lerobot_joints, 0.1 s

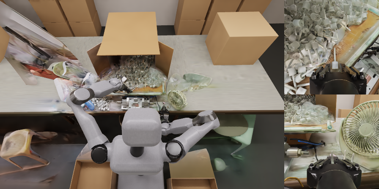R joints -160 -36 74 121 78 36 72, 499 -231 51, 92 -7 -38, -8 -100 -1, 7. L joints 122 63 -67 -84 -113 27 11, 628 91 124, 35 -36 -87, -72 -70 -1, 28. Camera -165 -46 1307, 54 2 -84, 1 -100 -2
{"right_j1.pos": -160.5, "right_j2.pos": -36.4, "right_j3.pos": 74.4, "right_j4.pos": 121.0, "right_j5.pos": 78.1, "right_j6.pos": 35.5, "right_j7.pos": 72.4, "right_grip.pos": 8, "left_j1.pos": 122.1, "left_j2.pos": 62.9, "left_j3.pos": -67.3, "left_j4.pos": -84.2, "left_j5.pos": -113.2, "left_j6.pos": 26.5, "left_j7.pos": 10.6, "left_grip.pos": 32}

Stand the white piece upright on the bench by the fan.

{"right_j1.pos": -160.3, "right_j2.pos": -36.4, "right_j3.pos": 74.1, "right_j4.pos": 120.9, "right_j5.pos": 78.1, "right_j6.pos": 35.2, "right_j7.pos": 72.6, "right_grip.pos": 19, "left_j1.pos": 122.0, "left_j2.pos": 62.9, "left_j3.pos": -67.2, "left_j4.pos": -84.2, "left_j5.pos": -113.3, "left_j6.pos": 26.4, "left_j7.pos": 10.6, "left_grip.pos": 22}
